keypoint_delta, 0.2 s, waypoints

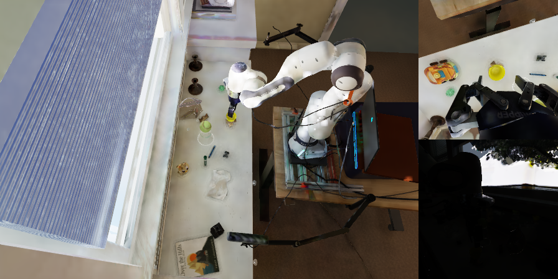R 129 1262 830, 0 100 -1, -33 -1 -94, 88. Camera 1394, 0 89 46, 100 0 0

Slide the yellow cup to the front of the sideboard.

R498504502500501498500500498
